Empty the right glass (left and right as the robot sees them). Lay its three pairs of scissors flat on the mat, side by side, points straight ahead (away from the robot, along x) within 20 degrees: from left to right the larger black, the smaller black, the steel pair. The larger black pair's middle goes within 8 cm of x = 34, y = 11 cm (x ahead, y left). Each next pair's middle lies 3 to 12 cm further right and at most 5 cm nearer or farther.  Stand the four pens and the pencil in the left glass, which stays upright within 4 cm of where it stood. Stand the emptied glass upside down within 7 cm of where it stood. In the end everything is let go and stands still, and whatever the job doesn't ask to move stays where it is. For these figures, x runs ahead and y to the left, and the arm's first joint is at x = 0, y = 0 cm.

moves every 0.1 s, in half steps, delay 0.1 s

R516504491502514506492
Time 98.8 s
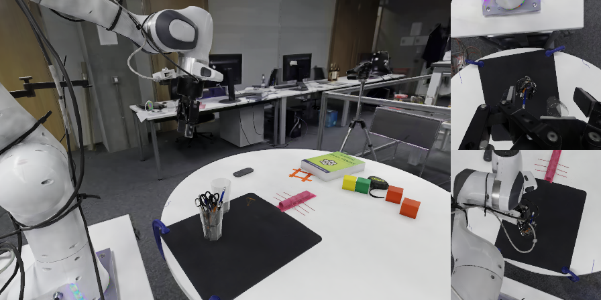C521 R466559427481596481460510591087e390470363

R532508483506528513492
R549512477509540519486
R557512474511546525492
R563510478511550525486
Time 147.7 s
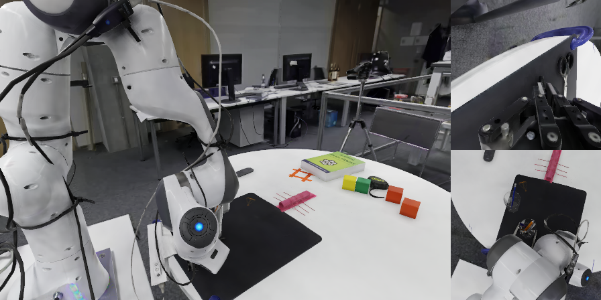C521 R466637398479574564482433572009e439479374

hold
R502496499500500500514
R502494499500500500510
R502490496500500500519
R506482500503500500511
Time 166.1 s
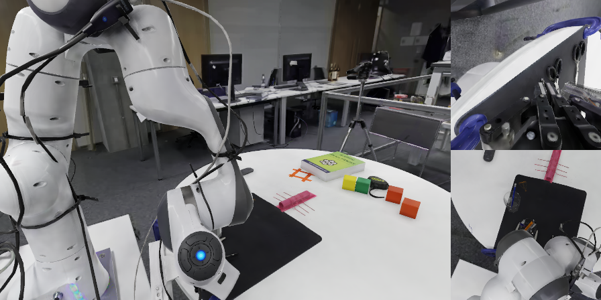C521 R473637383485574566484433572005e443481374

R502496499499500498513
R503492497500500500522
R505484503503500500513
R511474501504500499516
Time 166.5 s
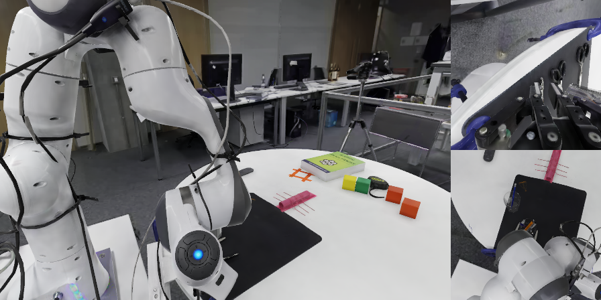C521 R473638381485576564484434574024e443481374

R511468498504500499510
R514448488506500500508
R516428478
R519396476507502499500
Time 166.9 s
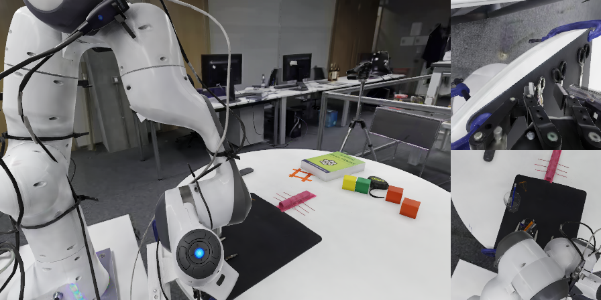C521 R473636378484576562483436575035e439479371

R519368479509502498500
R517348504510504496500
R511336528510504496500
R506350556505500490500
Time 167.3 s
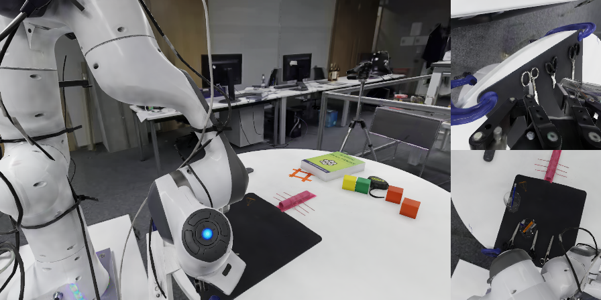C521 R476621374483577561483437576035e424474362

R503370568500496487500
R503400580490492482500
R501422584482488479500
R501442584475486477495
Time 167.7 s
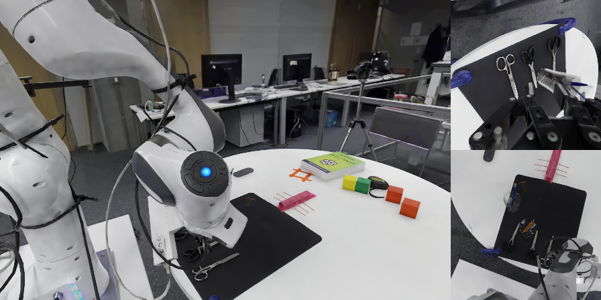C521 R479607384487582556475442578035e402471353

R500454582472484477495
R500462582470482478495
R501468581470482478500
R499478557478488484500
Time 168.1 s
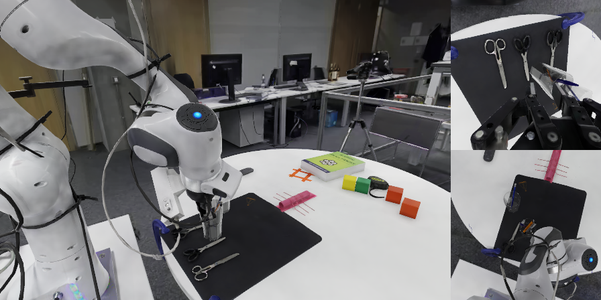C521 R480602397495591542461459583030e392471352

R499484551480488486500
R500488543482490489500
R500488543481490490500
R496490532485492495500
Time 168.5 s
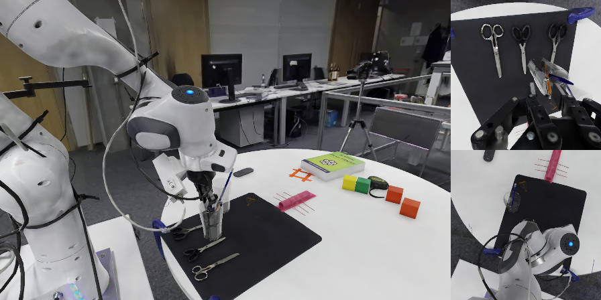C521 R481600404501594533453472584030e389471353

R495500525489494496500
R497508518492496499500
R497514515493496501500
R496518514491496502500
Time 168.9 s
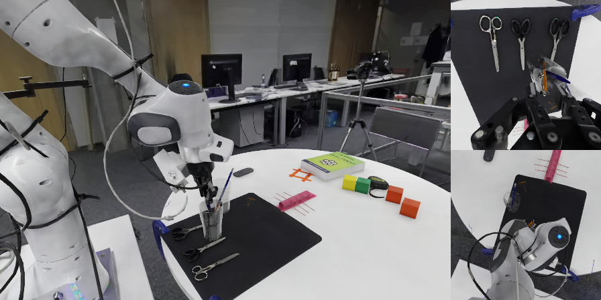C521 R482600408504596529450477583030e390471355

R499520514491498502500
R499520514493498504500
R499520514493498504500
R498516513493498504500
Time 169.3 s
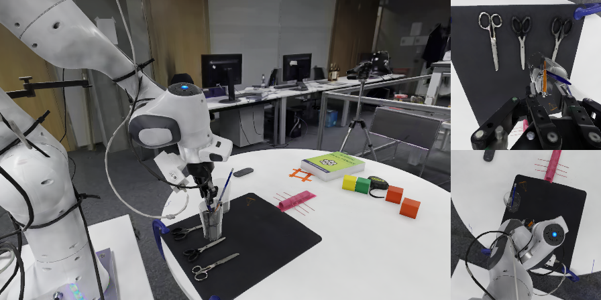C521 R482602410506596527449480583030e392470357

R498512510495498504500
R498508507497498505500
R498504504497500505500
R497502503497500505500
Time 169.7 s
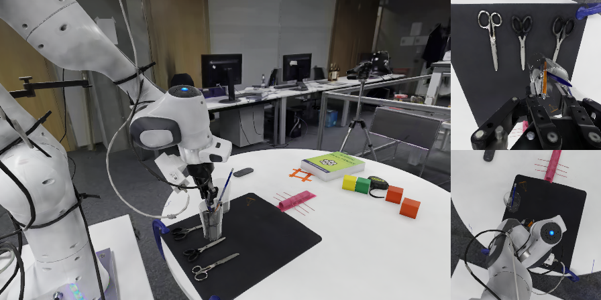C521 R482603411506596526448481583030e393470358

R498502504497500505500
R498502504497500505500
hold
hold
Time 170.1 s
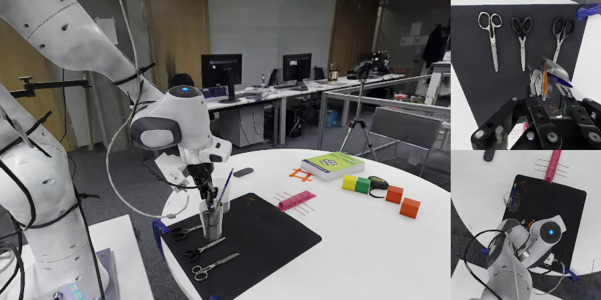C521 R482604411506597525449481584030e394470358

hold
hold
hold
hold
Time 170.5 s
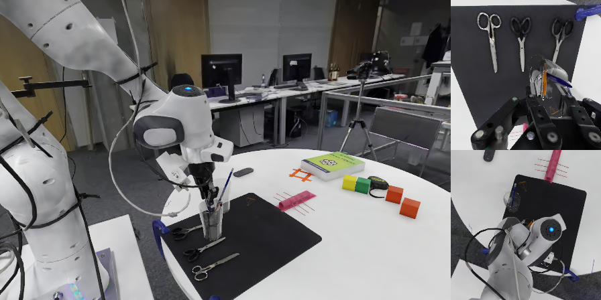C521 R482604411504597524449481584030e395470359

hold
hold
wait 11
R499508498502484496500
R497518503502470490500
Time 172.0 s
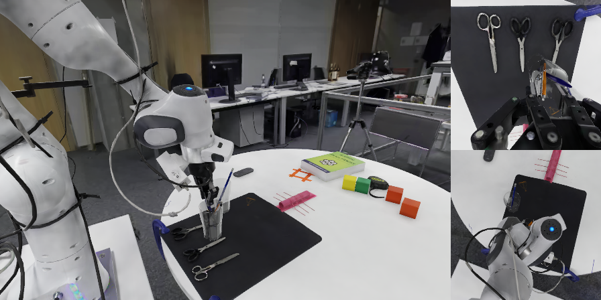C521 R482604411504597524448481583030e395470358

R497528505504458486500
R498536507506452482500
R502548511505466485500
R506556513504480489500
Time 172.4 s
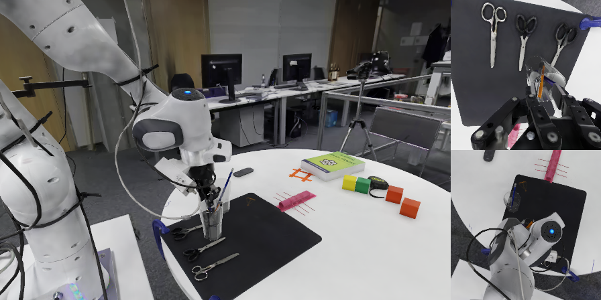C521 R481606412504596527432483571030e398470358

R508554512502490493500
R509548508499494496500
R513536502498496494500
R517524501498496494500
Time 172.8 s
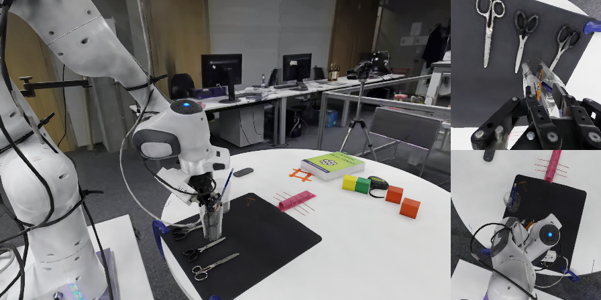C521 R479612414503596528429483568030e404470361

R518514500500498494490
R517510498500498494490
R517508498500498494493
R516506500
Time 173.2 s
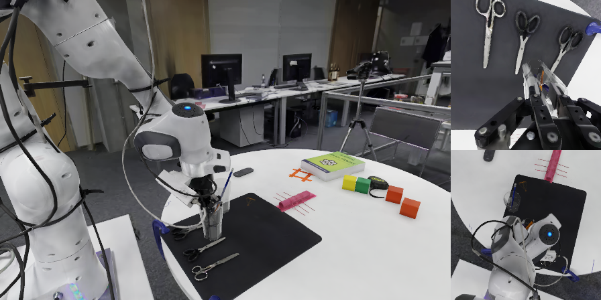C521 R480613414504596528429483568020e406470362

R513506500
R507506499
R504504499
hold
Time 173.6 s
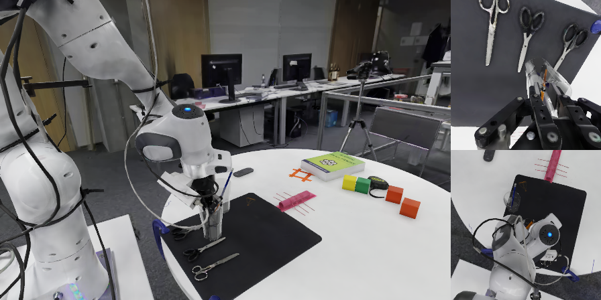C521 R482614414505596528428484568020e407470363

hold
hold
R500498500500502500493
R498498501500502500493
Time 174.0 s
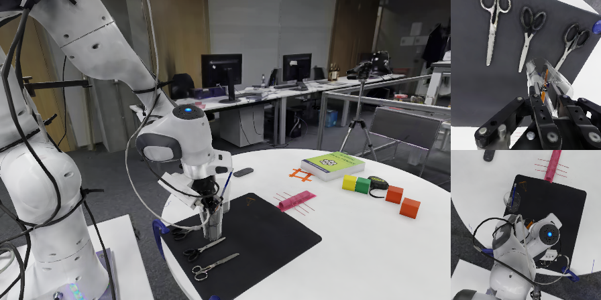C521 R482614414505596528428485568018e408470364

R498498501500500500495
hold
hold
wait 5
R497498500500500500487
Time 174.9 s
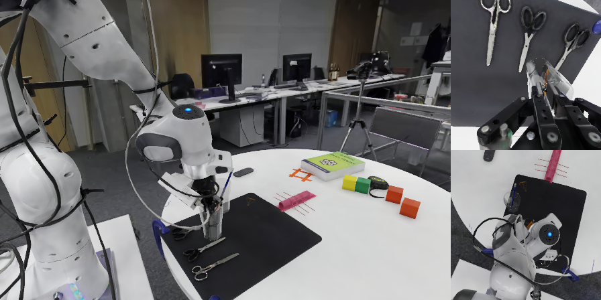C521 R482614414505596528428485568013e408470364

R497498500500500500487
R497498500500500500489
R497498500500502500493
R499498498500502500493
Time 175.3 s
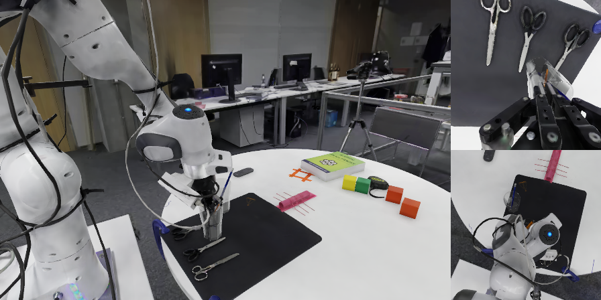C521 R482614414505596528428485567007e408470364

R499498498500502500493
hold
hold
hold
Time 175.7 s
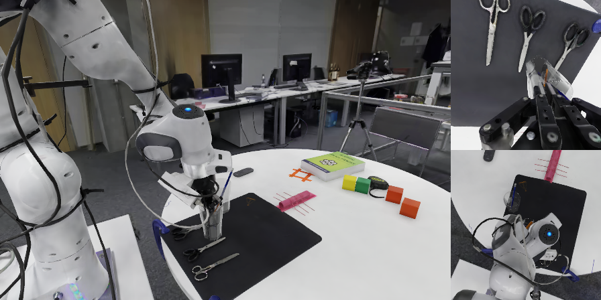C521 R482614414506596527428485568007e407470364

hold
R499480498
R497460500
R491426489
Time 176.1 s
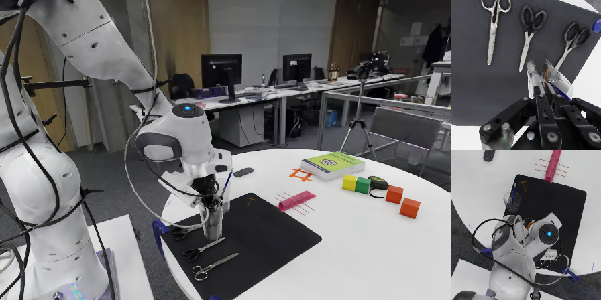C521 R482613414506596526428486568007e404470362

R482398479
R476372473
R474354473
R476342481
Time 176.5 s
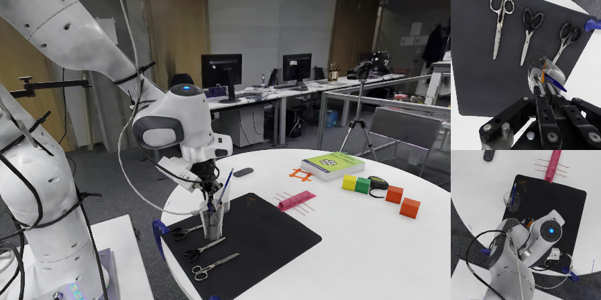C521 R482598411506596526428486568007e389472354

R479336491
R483382499e408536476
R489430502e451520492
R491474502
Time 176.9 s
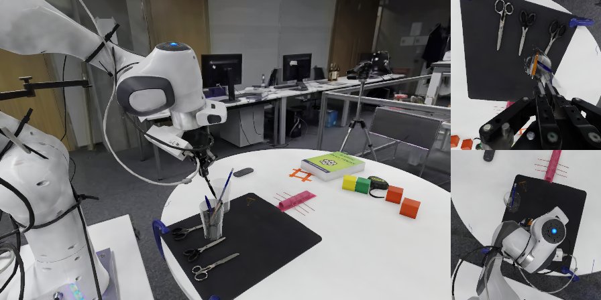C521 R480578409509596528429487569007e372477347

R494496505499496508493
R495502507499496508493
R497502508499496508493
R501500510501498507493
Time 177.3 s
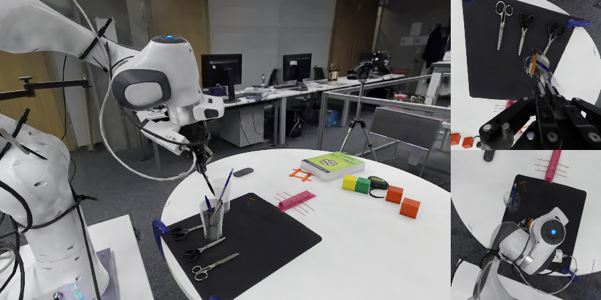C521 R479577408508596527429486569007e369478347

R504498510
R502498509
R502498509
R498498507
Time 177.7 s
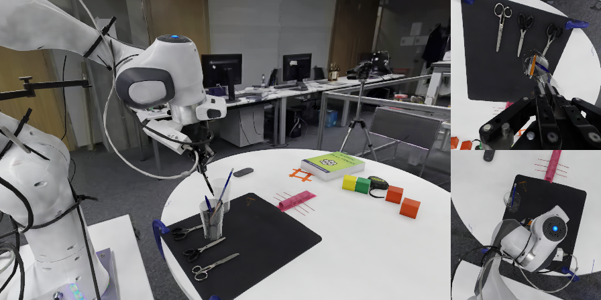C521 R480577409505596527429485569007e371477348

R497498505
R497500503
hold
hold
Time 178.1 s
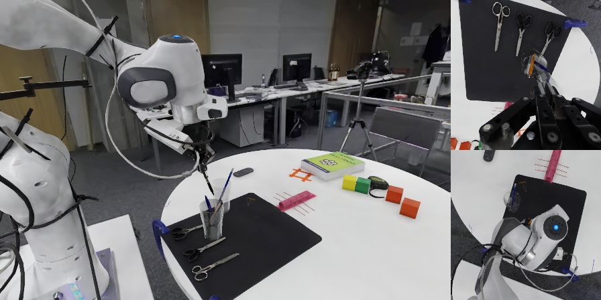C521 R480577410505596527429484568007e372477348

hold
hold
R505498527493502504493
R513496555487504509493
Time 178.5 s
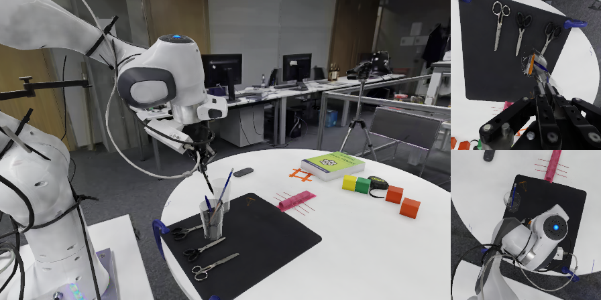C521 R480577410505596527428484568007e373476349

R522496581482506516493
R526498573482508516493
R533504578479508518493
R535506581477510520493
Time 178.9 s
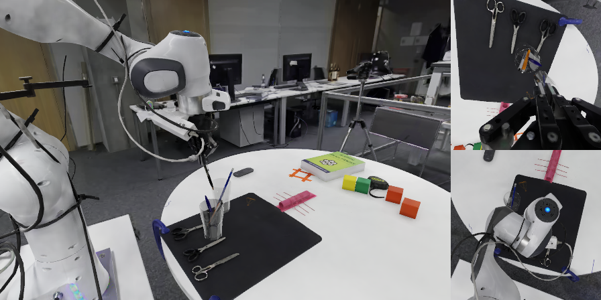C521 R481576420500598521429485569007e381473354

R539502588474512522493
R535504571477510517493
R537504571475510517493
R539504572475510517493
